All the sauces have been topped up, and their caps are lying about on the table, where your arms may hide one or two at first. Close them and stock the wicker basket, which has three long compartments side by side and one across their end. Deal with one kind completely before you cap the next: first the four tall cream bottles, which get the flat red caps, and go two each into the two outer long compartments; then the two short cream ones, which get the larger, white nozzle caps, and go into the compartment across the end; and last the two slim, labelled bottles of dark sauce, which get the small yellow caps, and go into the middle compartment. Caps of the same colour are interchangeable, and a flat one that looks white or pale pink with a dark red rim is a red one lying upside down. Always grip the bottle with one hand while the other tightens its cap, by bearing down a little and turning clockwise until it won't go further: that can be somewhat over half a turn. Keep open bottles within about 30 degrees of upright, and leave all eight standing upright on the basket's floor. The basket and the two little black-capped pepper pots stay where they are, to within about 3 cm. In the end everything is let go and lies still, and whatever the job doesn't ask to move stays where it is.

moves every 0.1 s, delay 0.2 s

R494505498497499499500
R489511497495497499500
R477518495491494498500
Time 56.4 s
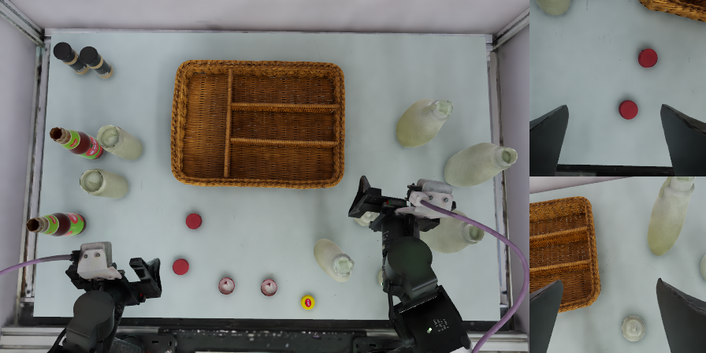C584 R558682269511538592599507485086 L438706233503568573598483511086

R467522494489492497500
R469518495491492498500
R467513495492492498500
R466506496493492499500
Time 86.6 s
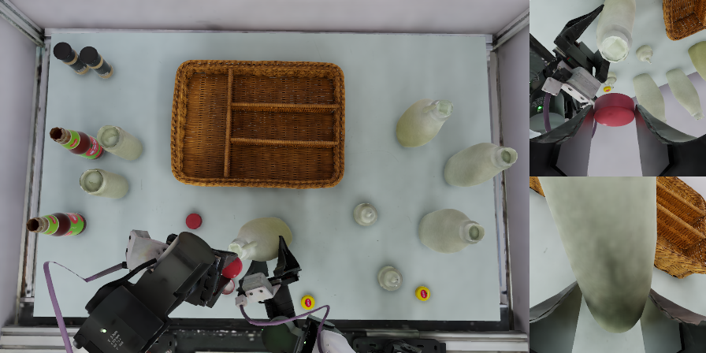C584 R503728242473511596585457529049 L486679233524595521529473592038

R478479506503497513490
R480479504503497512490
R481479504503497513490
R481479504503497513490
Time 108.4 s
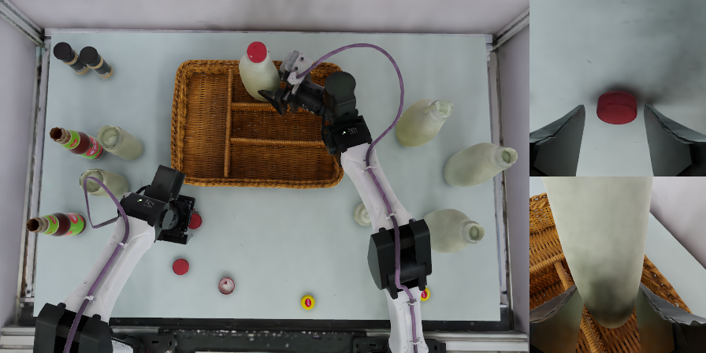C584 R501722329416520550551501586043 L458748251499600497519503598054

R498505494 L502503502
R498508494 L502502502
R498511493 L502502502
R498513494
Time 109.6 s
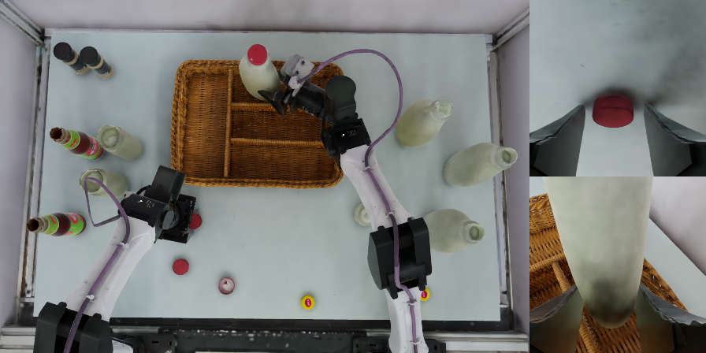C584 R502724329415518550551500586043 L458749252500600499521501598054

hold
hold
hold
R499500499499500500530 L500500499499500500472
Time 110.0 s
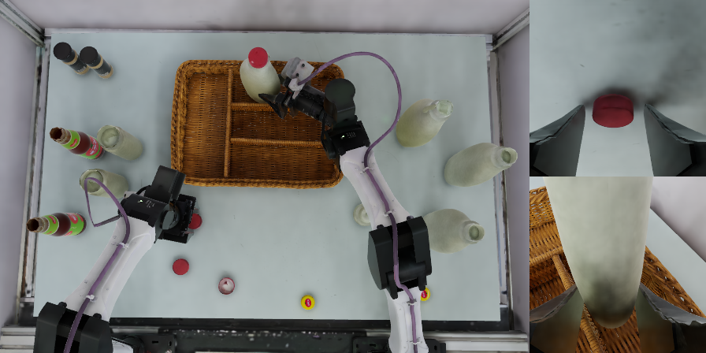C584 R502726328415518550551501586043 L458749252500600499521501598054

R499500499499500500530 L500500499499500500472
R499501499499500500525 L500500499499500500479
R501510496494500498500 L500499499499500500489
R502515495492500497500 L500499499499500500490
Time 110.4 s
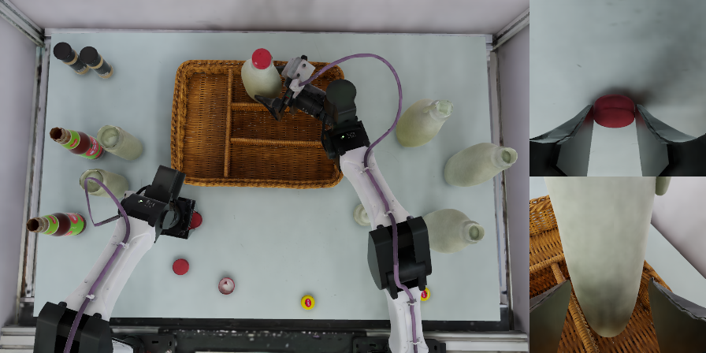C584 R501722330415513551551496586072 L458749253500600499521501598037

R502516495492500497500 L500499499499500500490
R502515495492500497500
R507510491493499498500 L499493495497501500490
R512504488495499498500 L498486490496501501490
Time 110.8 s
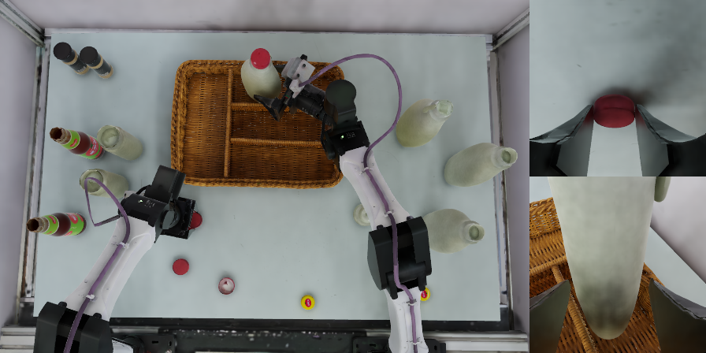C584 R501723329415514551551498586072 L458749253500600499521501598037

R522497483497499499500 L500471489497502500490
R529494479497499499500 L504458493501503498490
R531496484 L506455500504503497490
R534496489 L510447501508504495490
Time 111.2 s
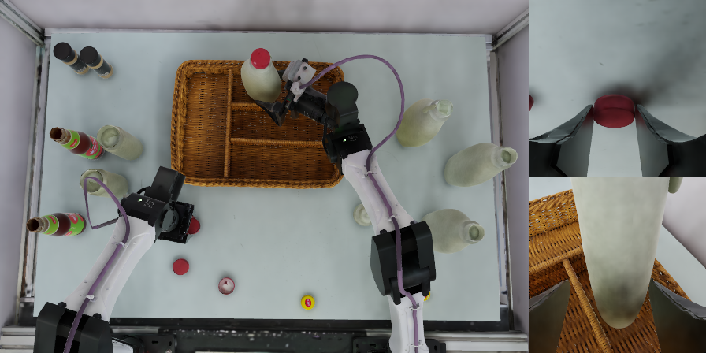C584 R503721324415517549550501587072 L457747248498600492522509597037

R532499489500501499500 L512445499509505494490
R531502486499501498500 L514442496509507494490
R525504488 L512450498508506495490
R528498487500502498513 L512450497508506494490
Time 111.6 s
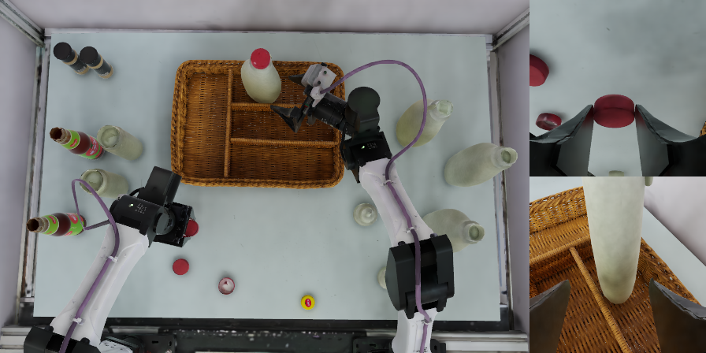C584 R512716320415517551552502586072 L459734248501600496525504597037

R533496483499503498513 L512450495508505494490
R538496478498504498509 L514445493509506493490
R533496484499504498500 L513451495509505494490
R533496483499504498500 L512449494510505494490
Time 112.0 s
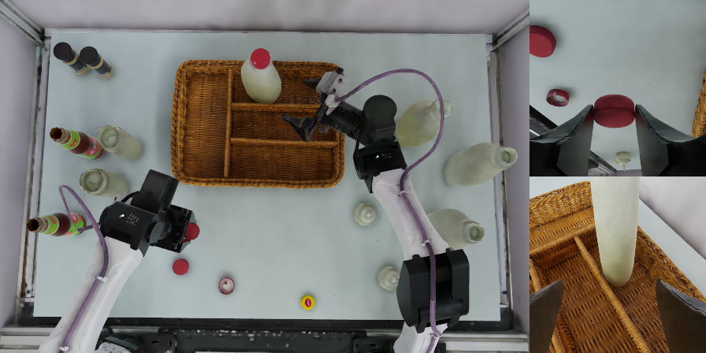C584 R521710315417517554555501584084 L462721246505600501530498595037

R533500481498504498500 L511450492509506494490
R537504476496505498500 L513445491510506493490
R532505481496504499500 L511451493510506493490
R533503481496504499500 L511450491510505493490
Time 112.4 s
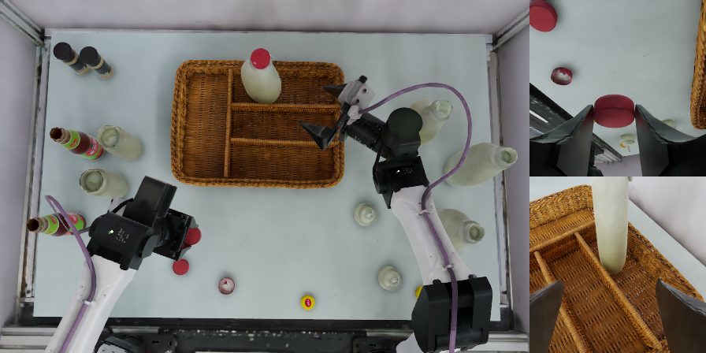C584 R528705310420517557558500581084 L464711244508600505534493594037

R532504478496504499500 L511450490510506493490
R536506473494505499500 L513445489511506492490
R531508478495504499500 L511452491511506492490
R531505479495504499500 L510454490511505492490
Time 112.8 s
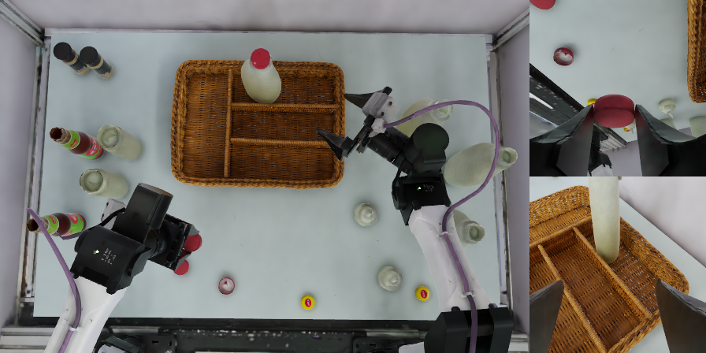C584 R538699304423516562563499578084 L466700242513599509538487592037

R531507477495504499500 L509457491511505493490
R535511473493505499500 L511454492512505492490
R529513478494504499500 L510460494511504493490
R529510478495504500500 L507465494510503493490
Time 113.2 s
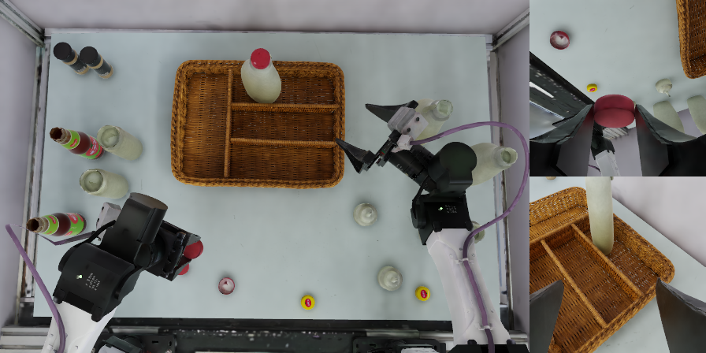C584 R548692296427514567567498574084 L469689240518597515541478589037

R529511476494504500500 L506470495509503494490
R534513472493505500500 L507472496509503494490
R528513478493504500500 L507474498509503494490
R527511477494504501500 L506478499508502495490
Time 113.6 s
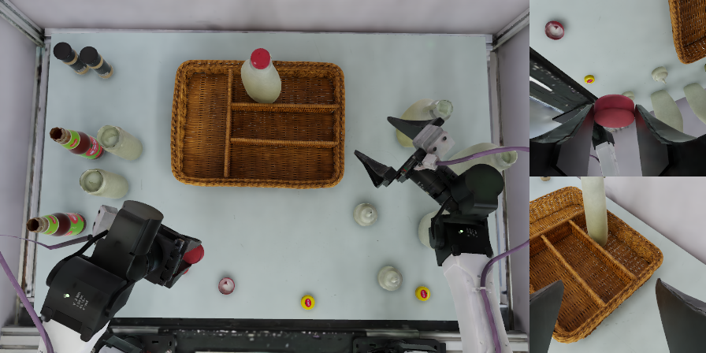C584 R555688290430514571571498570084 L469684238520596517542475588037

R527514476494504501500 L505481499507502495490
R533516471493505502500 L504482500507502495490
R527516478493504502500 L505483500507502495490
R526513477494504502500 L505484501508501495490
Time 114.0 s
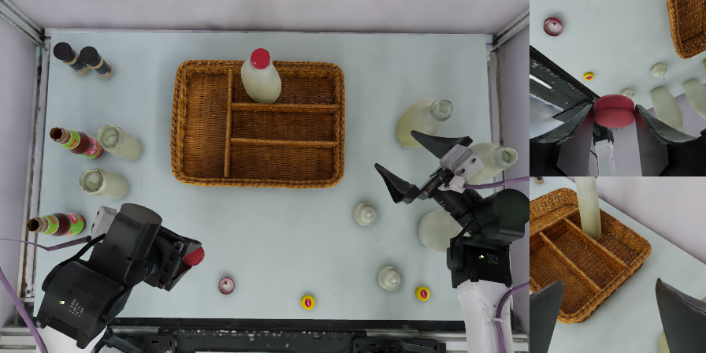C584 R564683282435512575575496566084 L470683238521596518542475587037

R525515476493504502500 L504485501507501496490
R531517471492506503500 L504488502506501496490
R526517477493505503500 L503493504504500498490
R525518476494504503500 L503499505
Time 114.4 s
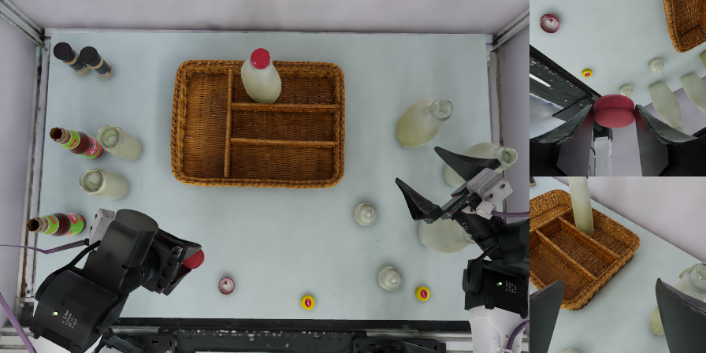C584 R573679275440510579579495561084 L470679237524594522542469585037

R525521475493504504500 L502502504
R532522471493506505500 L501502503
R525521478493505504500 L500502502
R523521476494504504500 L500503502
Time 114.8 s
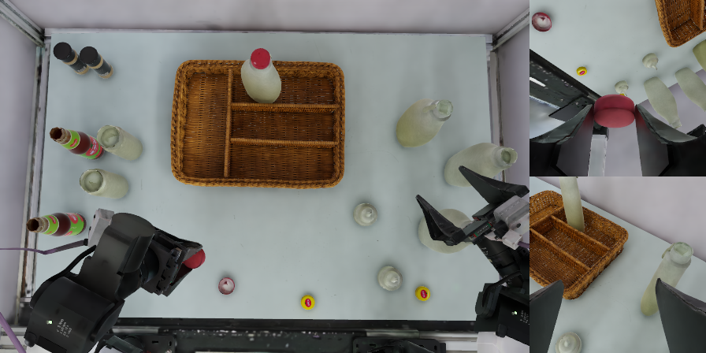C584 R581676266446507584584494555084 L471678238526594524542467584037

R524525475494505505500 L499503501
R532528470494507506500 L499503501
R526526477494506506500 L499503501
R523527477495506506500 L499502501
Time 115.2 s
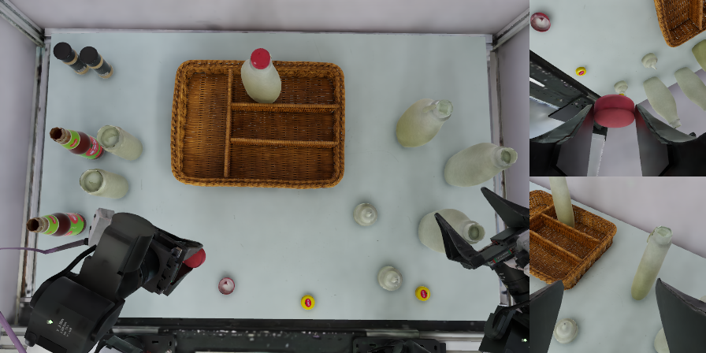C584 R589675257453505588588492547084 L471678238526594524542467584037

R523532476494507506500
R529537471495510507500
R528542472495512506500
R522549474495511507500
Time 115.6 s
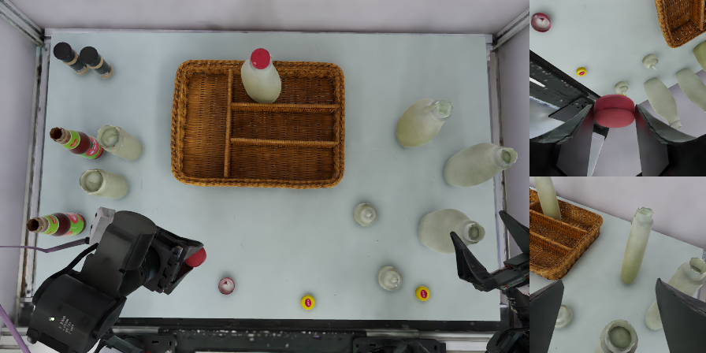C584 R598678247464504593593491536084 L471679238525594524542467584037

R516549479495509507500
R512547485495507506500
R508543490495505506500
R506540493496503506500
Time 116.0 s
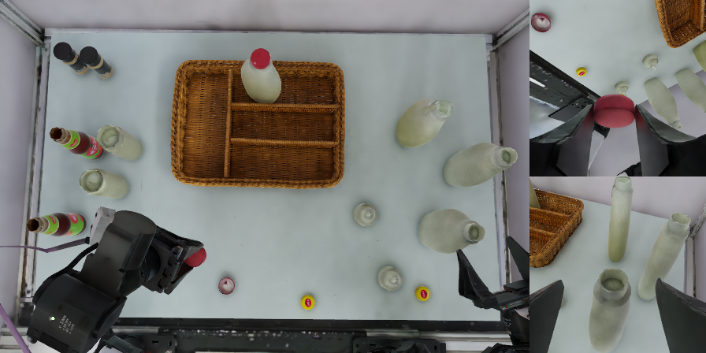C584 R601687240474504597596494526084 L471679238525594524542467584037

R506539495495503506500
R506535495496503506500
R505527497496502505500
R505526497496502505500
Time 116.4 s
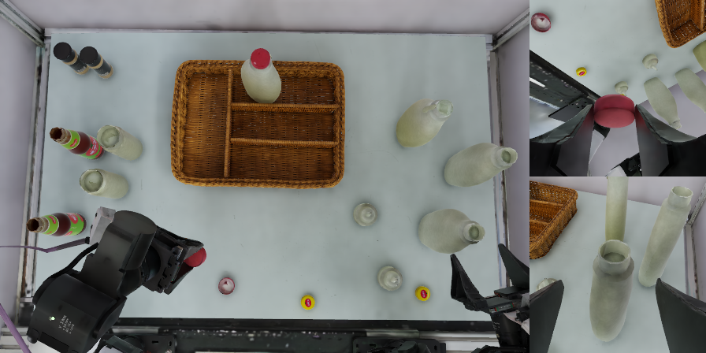C584 R601694238477505597597495523084 L471679238525594524542467584037

R504525498496502505500
R504527497496502506500
R504528497496503507500
R505527497496503507500
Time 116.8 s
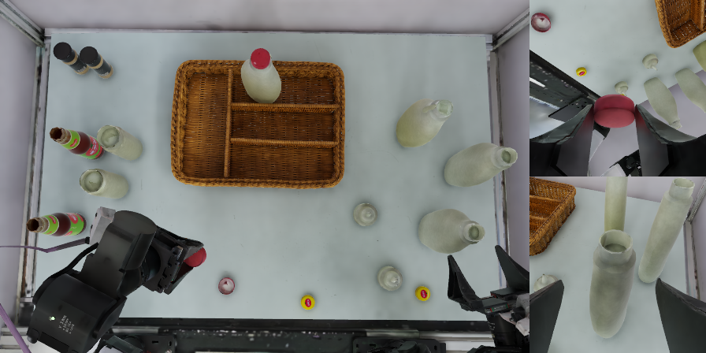C584 R601696237478505597597495523084 L471679238525594524542467584037

R504525498496503506500
R505521499496502506500
R505519499496502506500
R506518500496502507500
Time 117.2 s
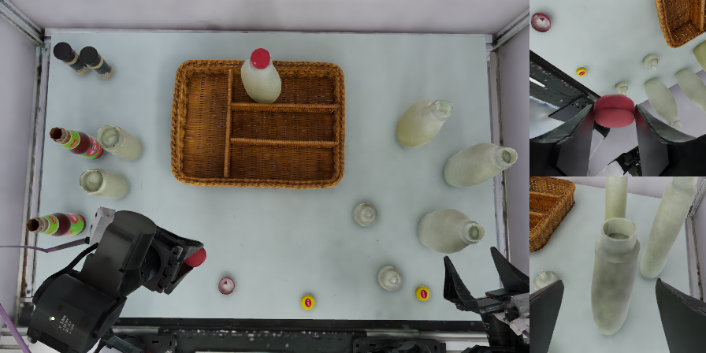C584 R600699237478505598597495522084 L471679238525594524542467584037

R506519500496502507500
R506519500496502507500
R505517500496502507500
R503511500497501504500
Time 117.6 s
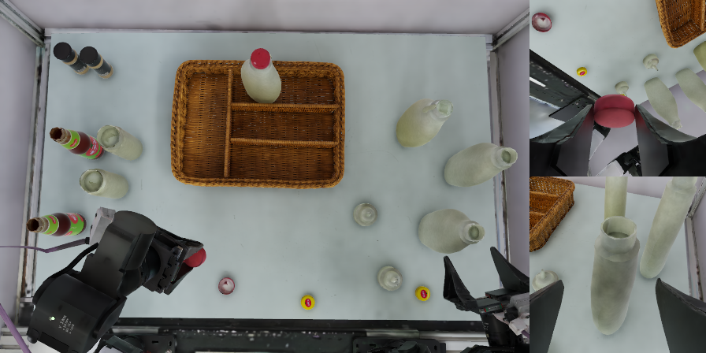C584 R601701237479506598598497521084 L471679238525594523542468585037

R501504500
hold
hold
R500501499501499498500
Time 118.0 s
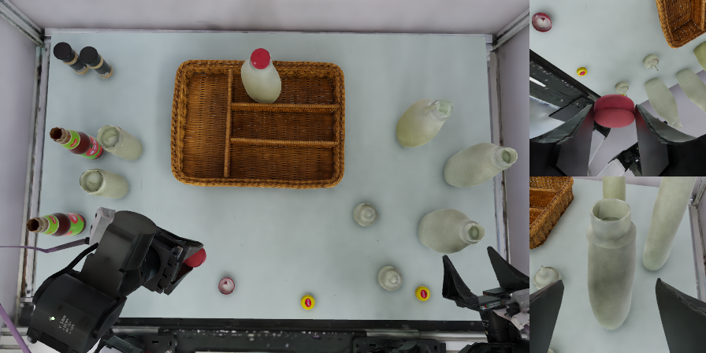C584 R602703237480507598598500520084 L471679238525594523542468585037

R501501498504497496500
R501511502504495497500
R500519507504493497500
R496524517502491498500
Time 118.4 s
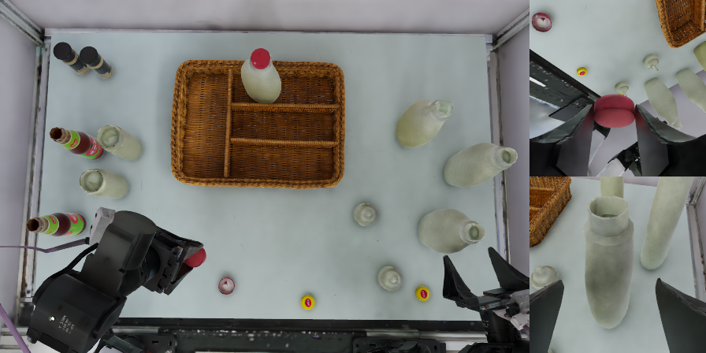C584 R603707236480507598598500520084 L471679238525594523542468585037

R494523523502490497500
R492519528503491494500
R497516527505494493500
R500506520506498492500
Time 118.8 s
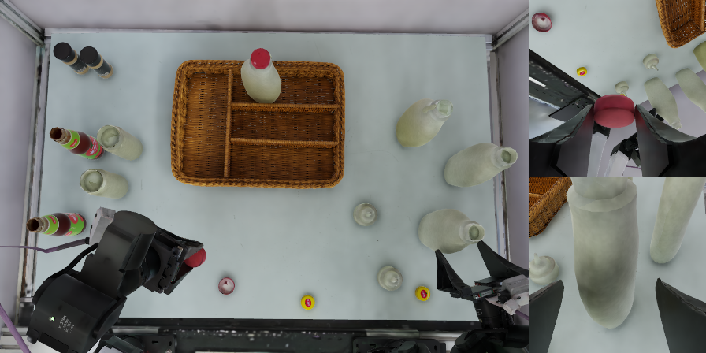C584 R601718242470509595595505530084 L471679238525594523542468585037

R501502515506500492500
R501499512506500493500
R499504511504500495500
R498506510503500498500
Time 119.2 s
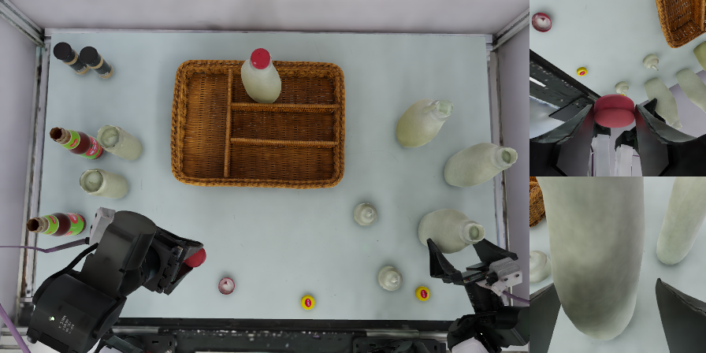C584 R601722246470508595595501530084 L471679238525594523542468585037

R497503508503500498500
R497500506503500498500
R496500505
R496501504502499499500
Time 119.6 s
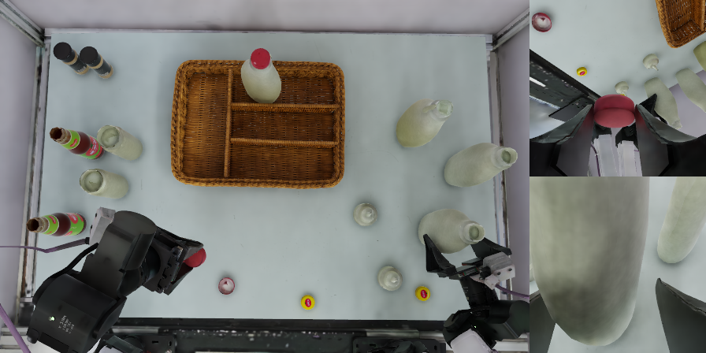C584 R601727248470509595595502530084 L471679238525594523542468585037

R495503504501499500500
R496501504
R496498503
R497495503
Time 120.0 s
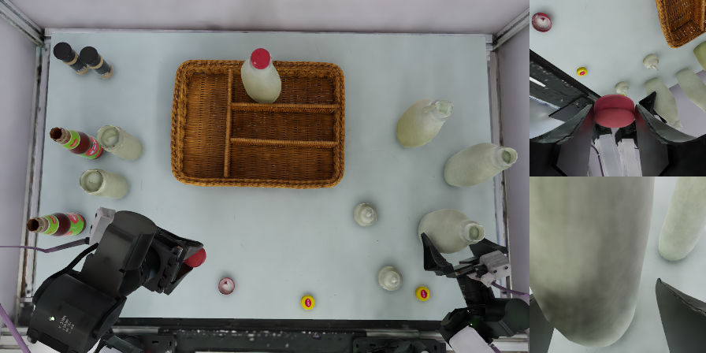C584 R600729248470510595595502530084 L471679238525594523542468585037

R497495502
R497495502
R496495502
R497496502
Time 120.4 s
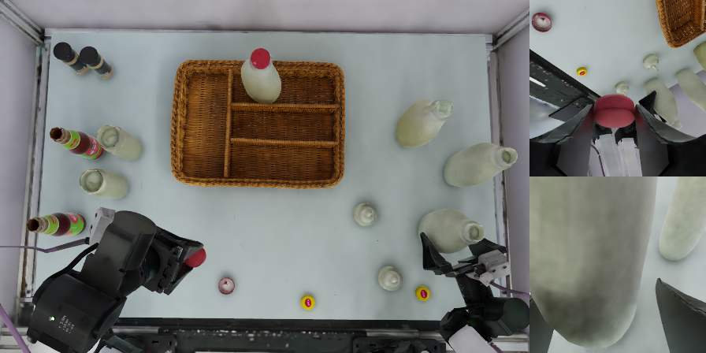C584 R600729248470509595595502530084 L471679238525594523542468585037

R498497501
R500498501
hold
hold
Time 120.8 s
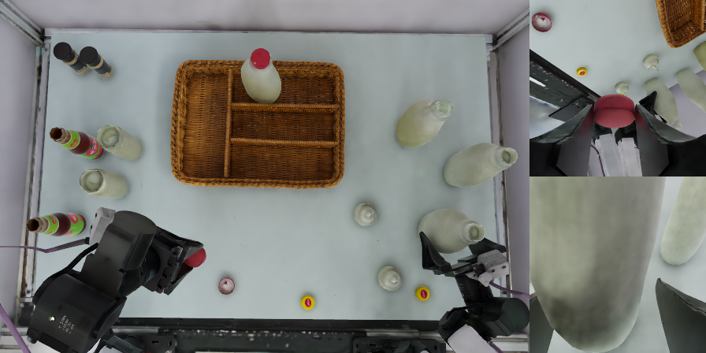C584 R600728249470508595595501530084 L471679238525594523542468585037

hold
hold
R500500500500500500460 L504500500499498499490
R500500500500500500460 L507500501499495499490
R498498498497500504460 L517500499498493499490
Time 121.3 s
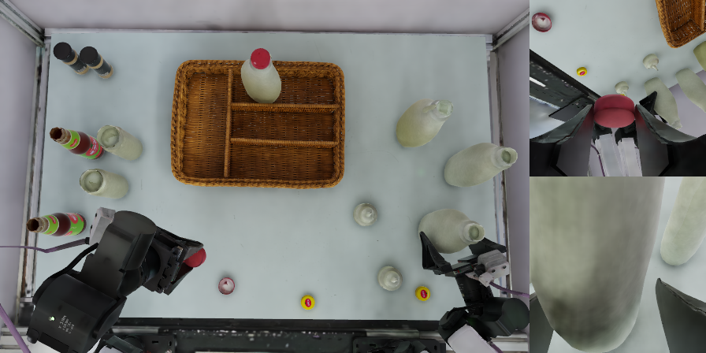C584 R600728249470508595595501530073 L471679238525594523542468585037

R496497496493500507473 L527501497497493499490
R499483499496501505474 L531502496497494500490
R503469502499502501475 L530505498497495500490
R507462507503502497475 L523507499497495501490
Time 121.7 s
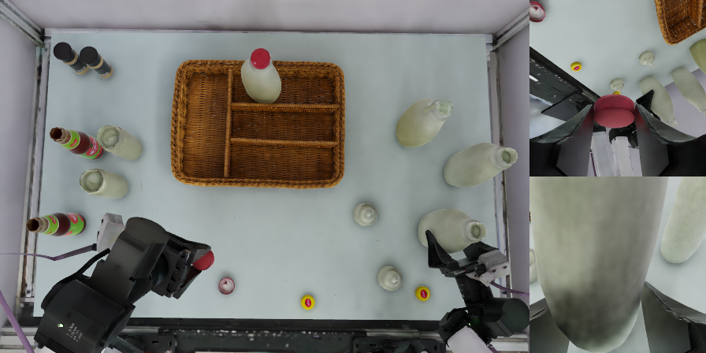C584 R599727248471511595596506529055 L478677236526594524538468586037

R499455517507500493490 L518506500498496501490
R490451525511498491490 L515504501499496501490
R489458523510497492490 L511504502499497501490
R485457523512497491490 L507504503
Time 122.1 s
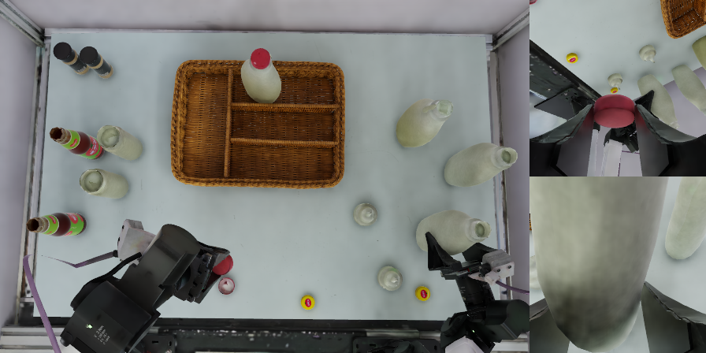C584 R596723249472513595596509527055 L484678235525594522536470588037

R484453524514498490490 L504504504
R478446528517498489490 L502504503
R482447525517497489490 L502505503
R483445523519499490490 L502505502
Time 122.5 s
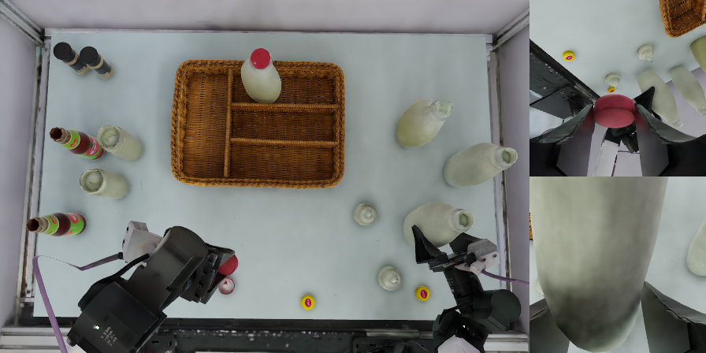C584 R584721253465514593594508534055 L485678235525594522535470589037

R483443523520500490490 L502505502
R476439525522500490490 L502504501
R479439522522499491490 L501502500
R479438521522500492490
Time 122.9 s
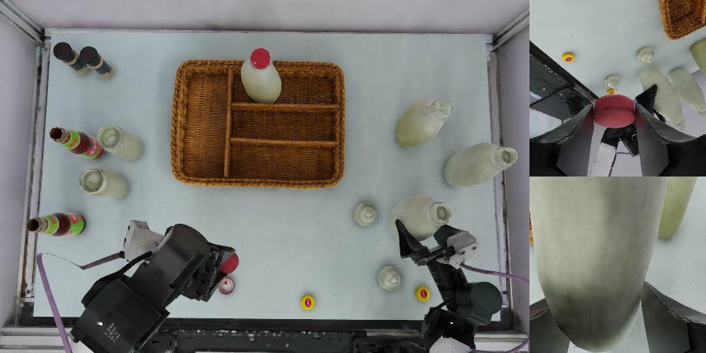C584 R576719255462514592593504537055 L485679235524595522535471589037

R478435520523501493490
R472431521525501493490
R478432519525500494490
R491433519525502495490
